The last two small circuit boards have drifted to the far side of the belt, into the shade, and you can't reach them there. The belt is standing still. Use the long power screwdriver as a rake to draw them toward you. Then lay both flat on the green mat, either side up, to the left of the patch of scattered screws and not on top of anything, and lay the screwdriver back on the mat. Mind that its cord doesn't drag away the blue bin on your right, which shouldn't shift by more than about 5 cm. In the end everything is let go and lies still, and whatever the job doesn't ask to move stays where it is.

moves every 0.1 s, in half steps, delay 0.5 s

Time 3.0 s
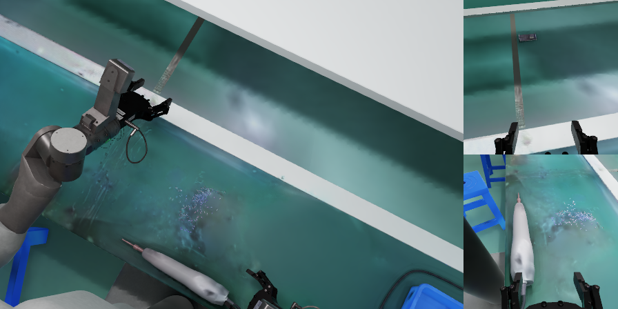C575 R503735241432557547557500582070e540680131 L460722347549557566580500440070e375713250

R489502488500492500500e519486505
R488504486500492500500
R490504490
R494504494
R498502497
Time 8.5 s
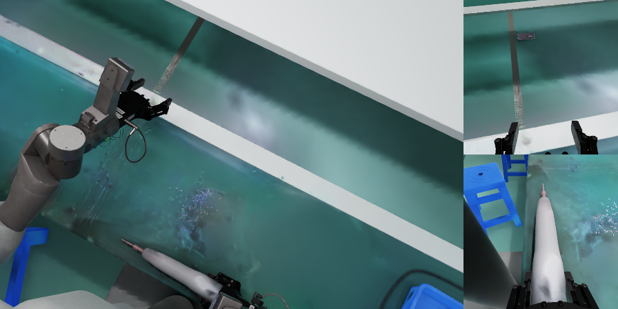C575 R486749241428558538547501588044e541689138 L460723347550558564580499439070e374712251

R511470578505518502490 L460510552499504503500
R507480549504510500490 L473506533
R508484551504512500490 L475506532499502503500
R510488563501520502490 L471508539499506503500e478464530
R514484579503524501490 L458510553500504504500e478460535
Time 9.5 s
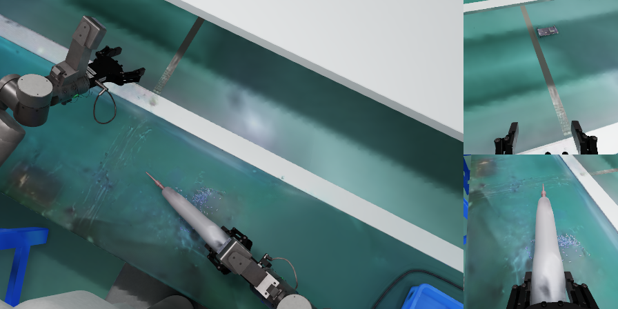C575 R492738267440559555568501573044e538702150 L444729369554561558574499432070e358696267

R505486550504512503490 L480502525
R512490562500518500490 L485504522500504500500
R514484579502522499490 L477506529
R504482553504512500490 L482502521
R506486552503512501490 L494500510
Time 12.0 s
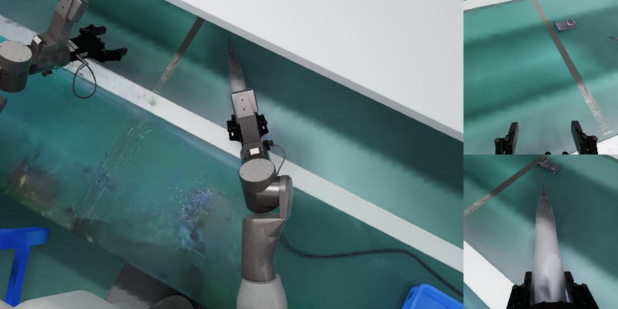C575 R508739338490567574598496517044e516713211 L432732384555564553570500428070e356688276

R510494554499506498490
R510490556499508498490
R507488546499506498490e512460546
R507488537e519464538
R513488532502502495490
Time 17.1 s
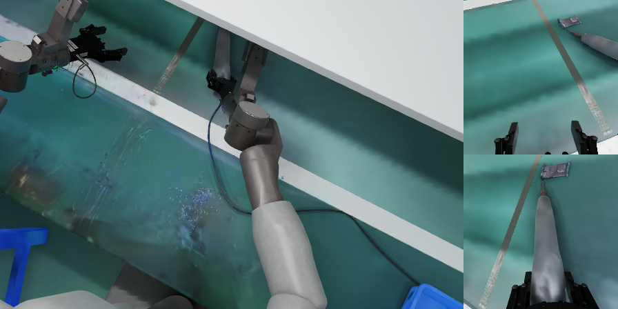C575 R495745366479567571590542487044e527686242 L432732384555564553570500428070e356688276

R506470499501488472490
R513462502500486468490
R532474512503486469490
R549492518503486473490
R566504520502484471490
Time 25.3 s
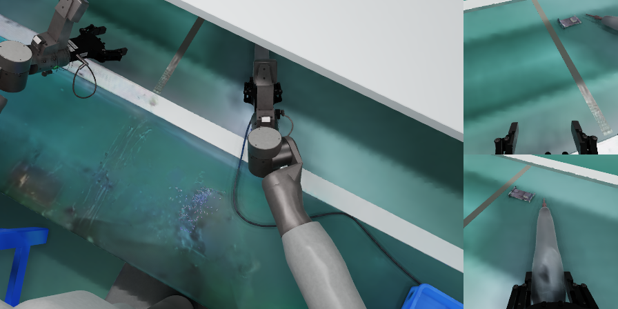C575 R519742363501556583600500499043e543685234 L432732384555564553570500428070e356688276

R498488505
R499492503
R501496502
hold
hold
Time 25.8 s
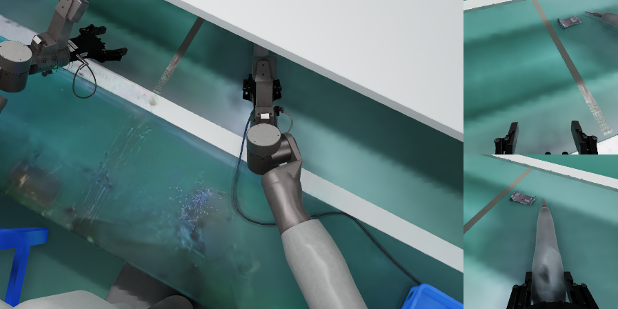C575 R519740364501556583600500499043e543685235 L432732384555564553570500428070e356688276

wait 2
R490508508498504501490
R478516514498506501490
R467520514498506501490
R468524509498506501490
R478526505
R483524503
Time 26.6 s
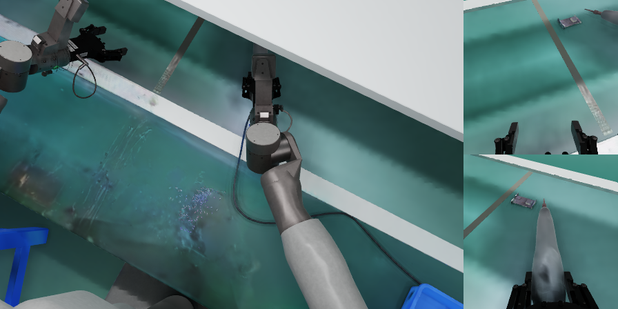C575 R519739364502555583600500498043e542684235 L432732384555564553570500428070e356688276

R475516505
R465512508
R456506515
R456506520
R466502521499490498490
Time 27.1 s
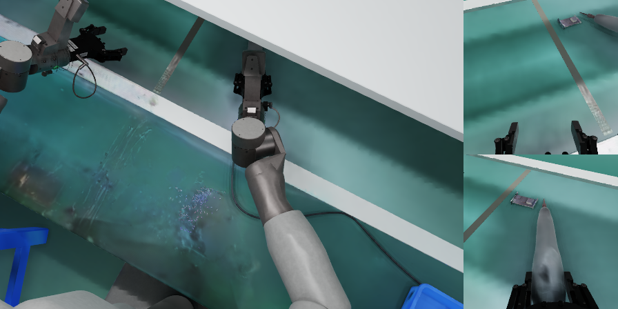C575 R514743368506556583600500493043e535685239 L432732384555564553570500428070e356688276

R477500520499482498490
R504500516500474496490
R518502513499470494490
R522502506499482494490
R522502506501486486490
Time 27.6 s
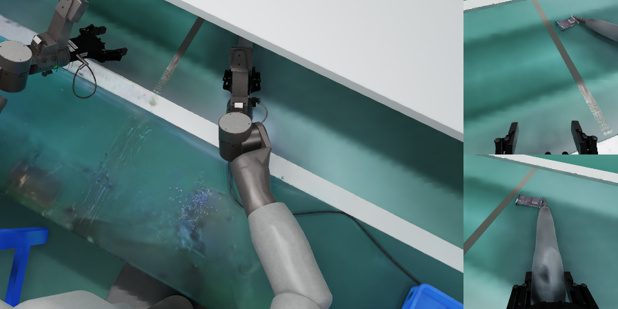C575 R508744371506556583600500492043e528685243 L432732384555564553570500428070e356688276

R510502506504478477490
R512502509503476473490
R510500510505476472490
R505500509505476472490
R504502507506478474490
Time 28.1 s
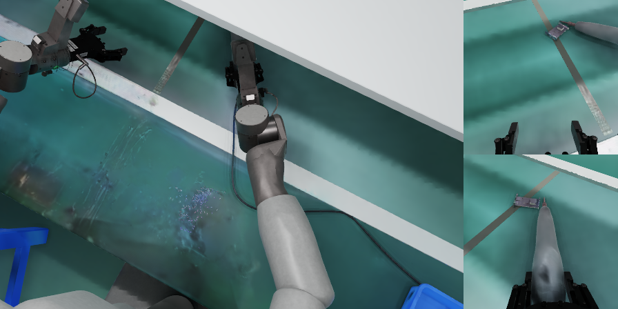C575 R507744375490556582599497514043e528680246 L432732384555564553570500428070e356688276

R501502506508480473490
R495504503509480470490
R491502500507484476490
R490504499505490481490
R495502498501494490490
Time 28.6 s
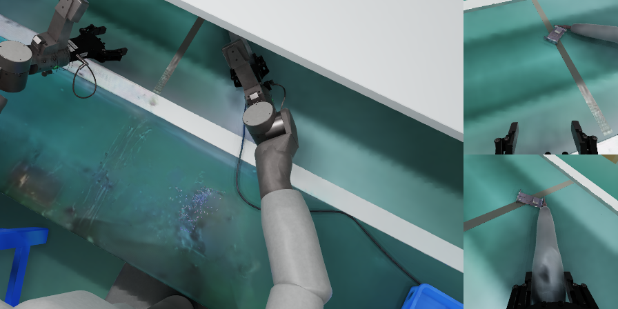C575 R510744377486555582591474533043e526677248 L432732384555564553570500428070e356688276

R497504499
hold
hold
R496504497
R499504498
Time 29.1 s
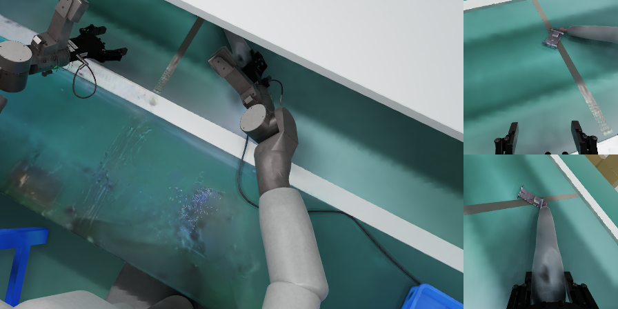C575 R509744378486553584579455542043e525677249 L432732384555564553570500428070e356688276

hold
hold
hold
hold
hold
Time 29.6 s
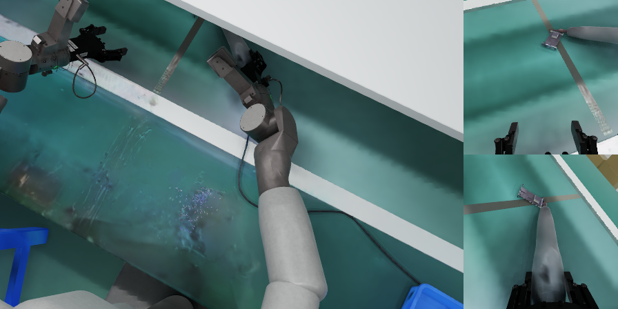C575 R508744378485553583578454543043e525676249 L432732384555564553570500428070e356688276

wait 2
R505500488503498496490
R512498477502496492490
R512498484504490486490
R506494499507486480490
R498496505511482475490
R496494509512478473490
R481496503508472482490
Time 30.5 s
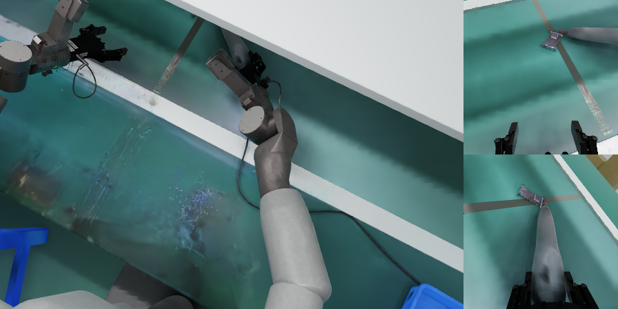C575 R508744376485553584577453543043e526676248 L432732384555564553570500428070e356688276

R469496497505468493490
R453496485503466496490
R446498477501468497490
R467496486499480498490
R478496489500484500490
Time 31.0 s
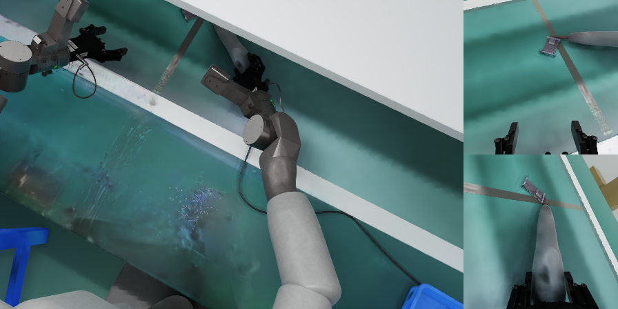C575 R508745375481550585559437550043e529676247 L432732384555564553570500428070e356688276

R473494485500482500490
R478496489500488500490
R497490504
R514484513
R516460516
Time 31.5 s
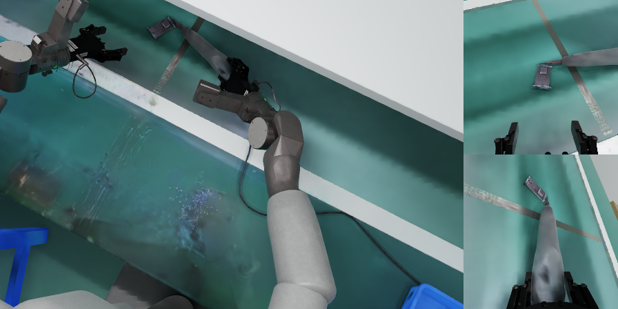C575 R497745371461549578543435563043e527676248 L432732384555564553570500428070e356688276

R518438520
R514448517e524486498
R513474511e511500496
R505492504
R504498500
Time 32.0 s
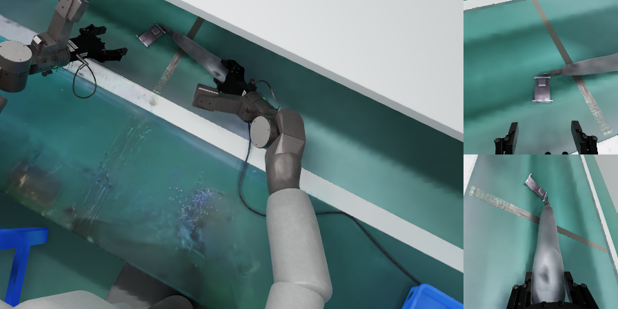C575 R494744370456550574538436566043e527675249 L432732384555564553570500428070e356688276

R505496502
R506496503
R506496503
R501496502
hold
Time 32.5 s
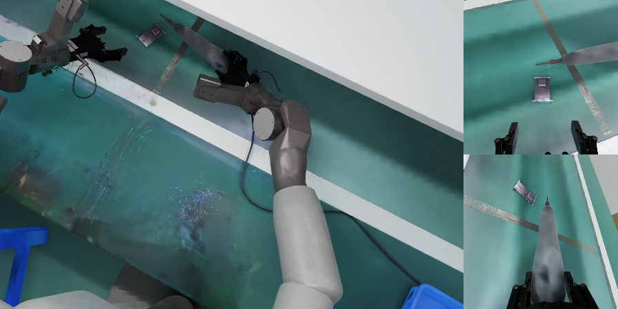C575 R495737372456550575538435566043e530673249 L432732384555564553570500428070e356688276

hold
R504498503
hold
hold
R497500499
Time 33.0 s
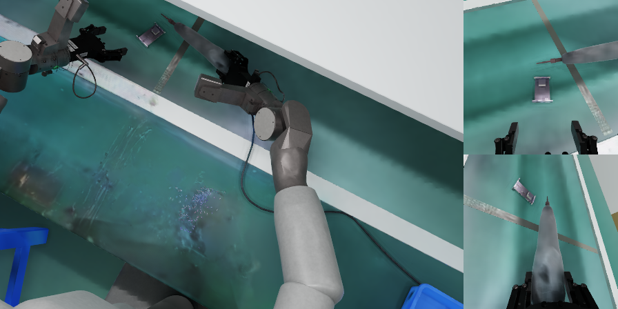C575 R496737372456550575539435566043e530673248 L432732384555564553570500428070e356688276

R497500499
hold
R520500487497504504490 L511510512496500505500
R543500474497510506490 L524522523491502509500
R567502465496514509490 L536526532490502510500
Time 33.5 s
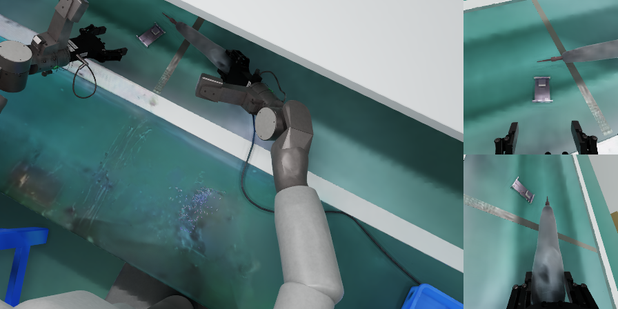C575 R496737372456549575539435565043e531673248 L432732384555564553570500428070e357688277

R573502462495516512490 L539526538490502510500
R570500461495516512490 L542526538488502511500
R571500463494514510490 L541526537488502511500
R571502463494514510490 L538524536490502510500
R571500463494516510490e550510450 L537524534490500510500
R545500475497510506490e531512465 L524514523494500506500
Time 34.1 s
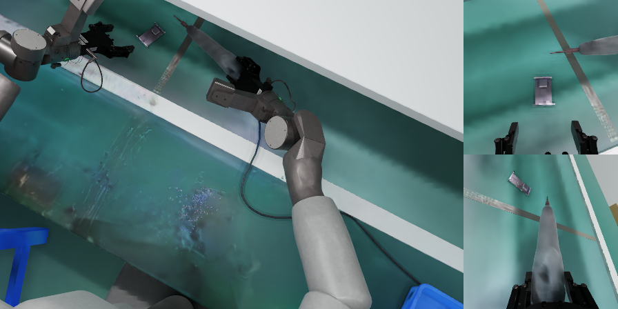C575 R504737367459549577547439564043e541672243 L436737388551570549569500428070e364688284

R543504474498510508490 L519508514497500504500
R552506466496512509490 L511512517496500505500
R573508459492516511490 L520514516494502506500
R549506473495510507490 L513506511
R543504474497510506490 L507500505
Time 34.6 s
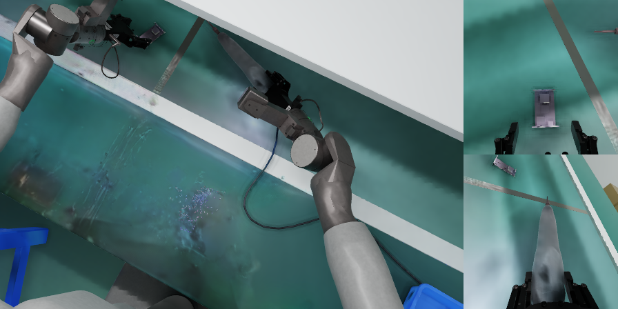C575 R520736359464549579559446560043e555672233 L444744396545579541568500427070e379686296

R550504466496512509490
R571506458494516510490
R549508473497510506490
R543506474497510506490e514510467
R552504466494512510490
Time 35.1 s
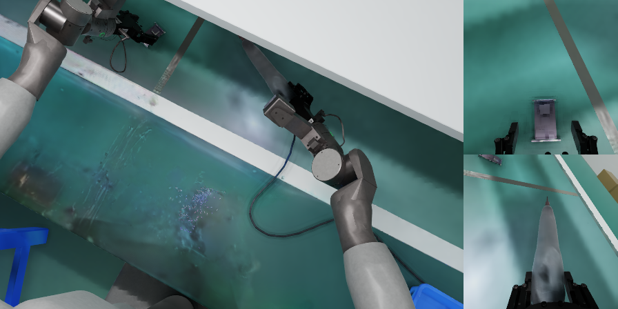C575 R532737352468549581569453556043e561673224 L447747400542582539568500426070e386684300

R573506459492516511490
R547506474497510506490
R542504472497510506490
R550504466494512510490
R572506457494516510490
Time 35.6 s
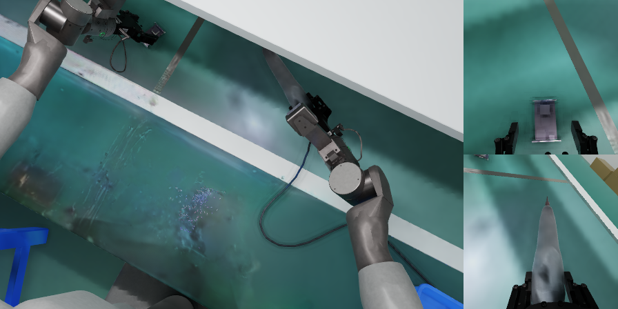C575 R543737345472550582577461550043e566673216 L447747400542582539568500426070e387684300

R546506472497510506490
R542506472497510506490
R551504467494512510490
R572506457492516511490
R548504471497510506490e503508473
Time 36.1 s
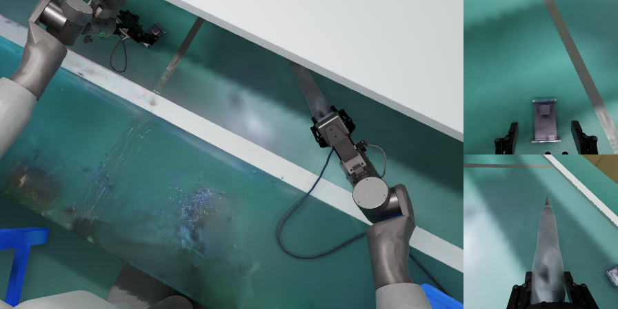C575 R557737337477551583585469543043e570672208 L447747400542582539568500426070e387684300

R546504472497510506490e503510473
R554506465494512510490
R572508457494516510490
R548506471496510505490
R544506471495510507490
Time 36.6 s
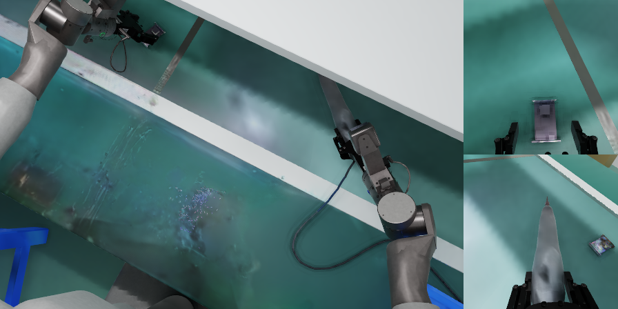C575 R569737330481552583591477535043e573671201 L447747400542582539568500426070e387684300

R552504466494512510490
R574504457494516510490
R550504470496510505490
R543504474496510505490
R542504472495510507490
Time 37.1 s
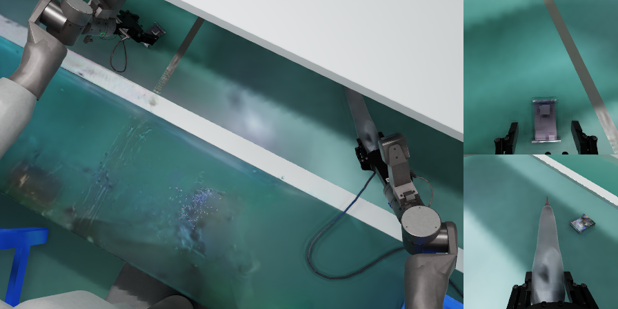C575 R581738324485554583595485527043e574671196 L447747400542582539568500426070e387684300

R551504469495512507490
R543504474497510506490
R530504479497506504490
R524506482497504504490
R521504484497504504490e498508492
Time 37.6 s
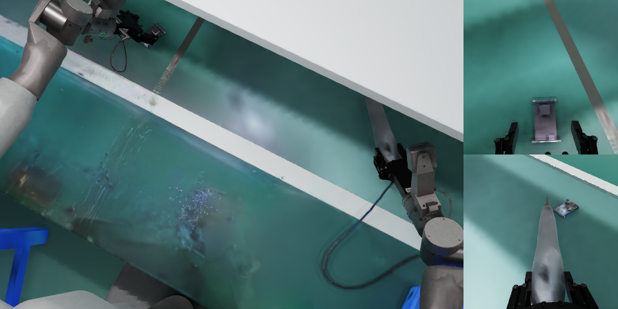C575 R592738317489556582598493518043e574670192 L447747400542582539568500426070e387684300

R520504487e498508492
R516504487499504503490
R516506487
R516504487497504502490
R517502489
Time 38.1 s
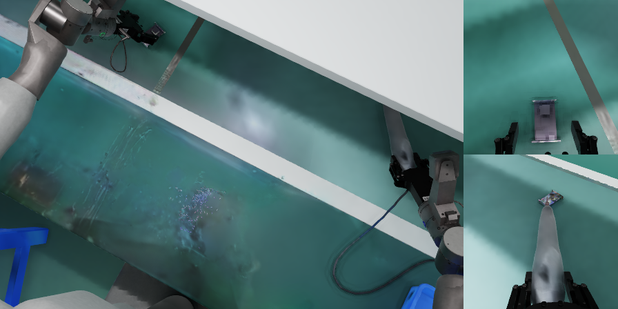C575 R600738312491557581599498512043e575670190 L447747400542582539568500426070e387684300

R511500491
R507498496
R505498497
R503498498
R503498498
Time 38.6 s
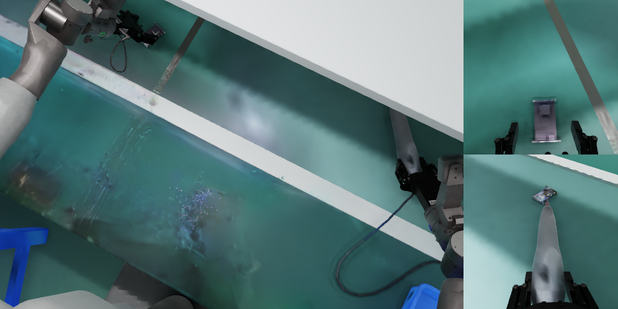C575 R603739311492558581600500510043e575670189 L447747400542582539568500426070e387684300

R503498498
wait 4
L503504501
L506510503
L506514503
L505514504
L503512505
L505512504
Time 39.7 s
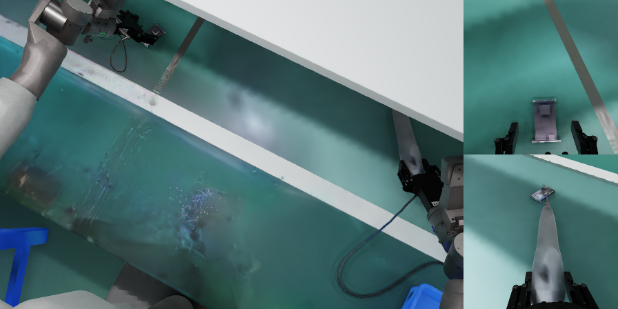C575 R604738310493559581600500509043e575670189 L448747400542582539568500426070e387684300

L504514503
L501514502
L500514500
L500510500
L500508500
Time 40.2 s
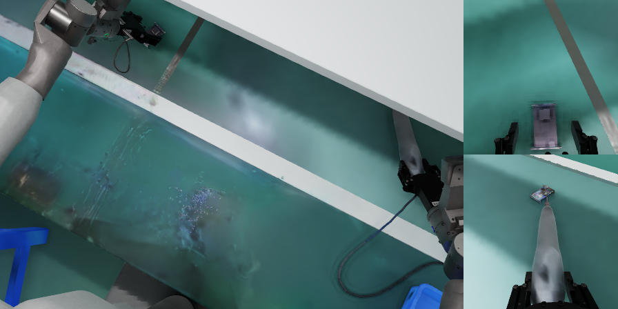C575 R604738310493559581600500509043e575670189 L449750401542582539567500426070e389684301

L497510499
L499510498
L499510498
L497512499
L497512499
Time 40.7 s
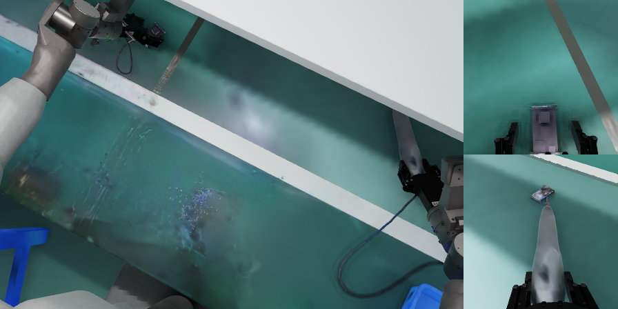C575 R604738310493559581600500509043e575670189 L449752401542582539567500426070e391684301

L497512499
L499510498
L499510498
L499510498
L497512499
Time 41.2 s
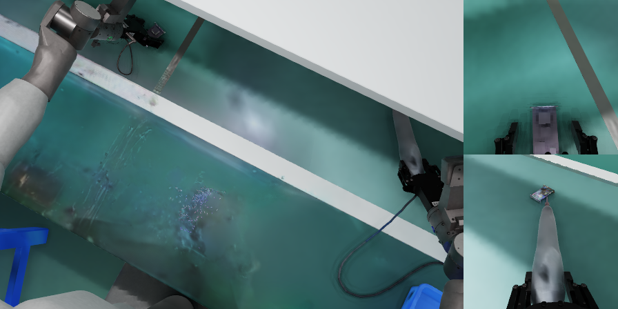C575 R604738310493559581600500509043e575670189 L449754401542582539567500426070e392684301

L500500500
L500500500500500500500
hold
hold
L497502499500500500460
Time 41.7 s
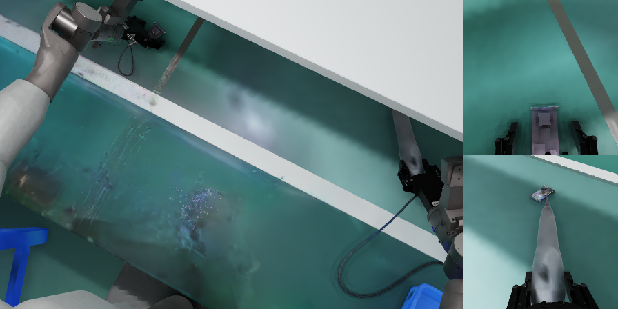C575 R604738310493559581600500509043e575670189 L450755402543582539567500426070e393685301

L497502499500500500460
L499502498500500500460
L499502498500500500460
L497502499500500500467
L497502499498500501467
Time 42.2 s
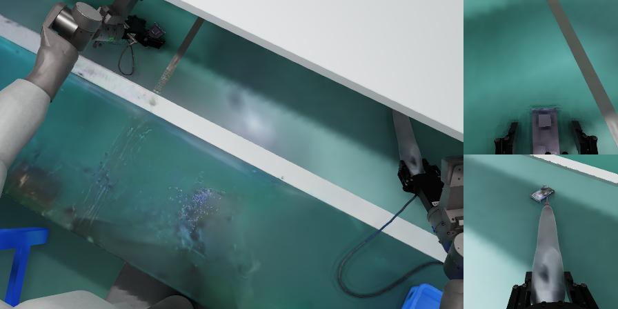C575 R604738310493559581600500509043e575670189 L450755402543581539567501426065e393685301

L497502499498500501467
hold
hold
hold
R500514504 L495476491
